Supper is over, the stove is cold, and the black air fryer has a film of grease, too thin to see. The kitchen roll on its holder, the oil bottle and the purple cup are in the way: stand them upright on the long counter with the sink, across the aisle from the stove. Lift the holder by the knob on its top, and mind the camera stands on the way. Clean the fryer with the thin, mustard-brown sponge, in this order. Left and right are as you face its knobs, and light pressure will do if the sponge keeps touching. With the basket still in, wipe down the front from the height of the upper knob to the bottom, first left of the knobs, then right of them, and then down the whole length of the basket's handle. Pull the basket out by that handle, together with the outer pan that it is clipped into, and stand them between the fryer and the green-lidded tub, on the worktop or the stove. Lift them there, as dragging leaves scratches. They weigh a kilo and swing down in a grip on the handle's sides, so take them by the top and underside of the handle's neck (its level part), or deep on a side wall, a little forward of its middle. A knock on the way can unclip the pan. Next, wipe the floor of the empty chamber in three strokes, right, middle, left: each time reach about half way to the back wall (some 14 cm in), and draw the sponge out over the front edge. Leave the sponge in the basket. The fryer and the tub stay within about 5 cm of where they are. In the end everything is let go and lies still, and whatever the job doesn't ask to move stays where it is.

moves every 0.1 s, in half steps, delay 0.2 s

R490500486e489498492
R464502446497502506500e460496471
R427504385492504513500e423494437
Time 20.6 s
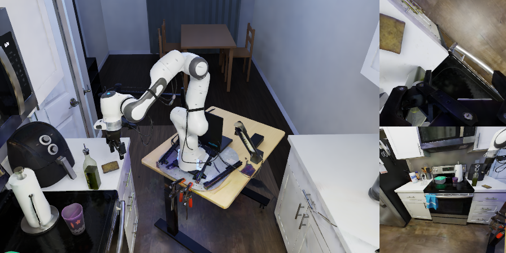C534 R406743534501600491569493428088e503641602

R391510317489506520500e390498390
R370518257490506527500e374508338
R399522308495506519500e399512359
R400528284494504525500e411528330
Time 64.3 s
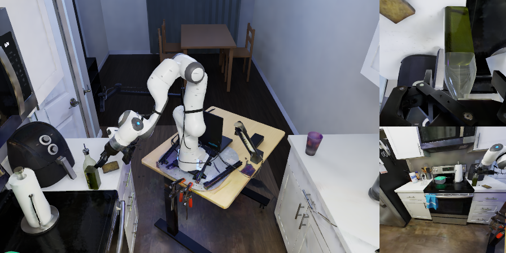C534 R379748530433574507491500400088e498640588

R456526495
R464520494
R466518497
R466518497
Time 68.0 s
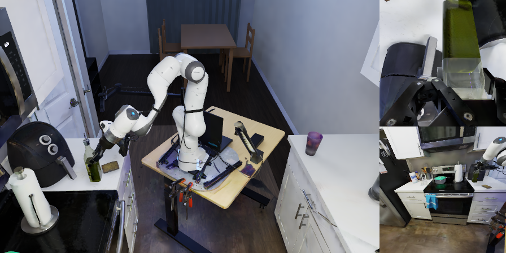C534 R377737527434575496506500400059e501641592

R610374497498454500490
R616362498498452500490
R593392502498464500490
R593390499498464500490
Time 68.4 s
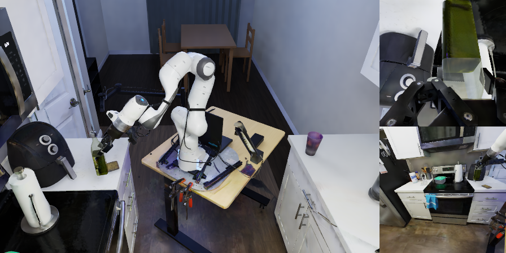C534 R388723526435575484524501403059e513644608

R596388495498462500490
R599374485498456498490
R602360480498452498490
R599348477496452497490
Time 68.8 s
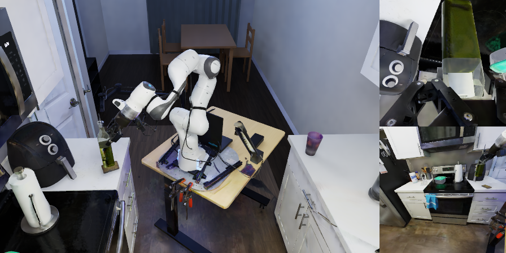C534 R399709525438574475539502408059e520652626

R595344476496452497490
R591342474496452497490
R588344471498452498490
R586344467499450496490
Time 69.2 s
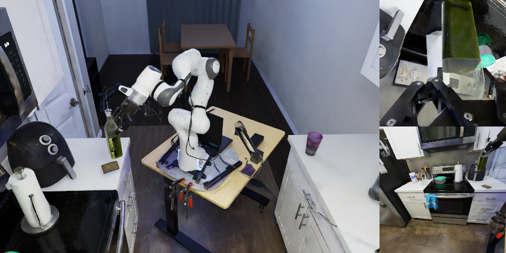C534 R410693522443574464555501416059e519660639

R586344465501450496490
R567382472501462496490
R546420481500474498490
R530456489500482498490
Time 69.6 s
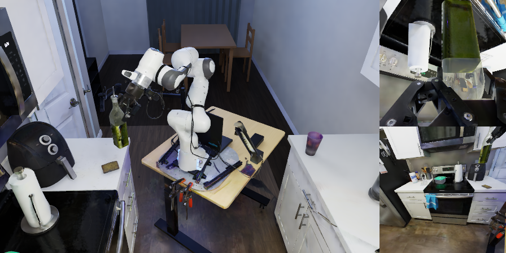C534 R421672518452574452571501430059e512664646

R524476492500486498490
R522480491500488498490
R522478491500488498490
R519478493500490498490
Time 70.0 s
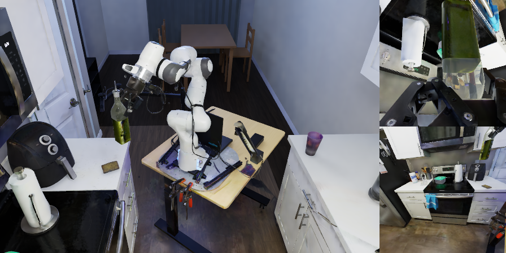C534 R423667517455574450575501433059e509664647

R513482494500494498490
R507488497
R500496498
hold
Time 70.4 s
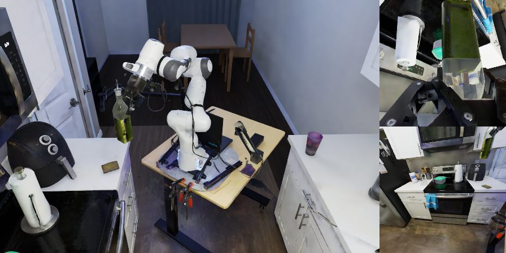C534 R426664516458574448578500437059e508664647

R498504500
hold
hold
hold
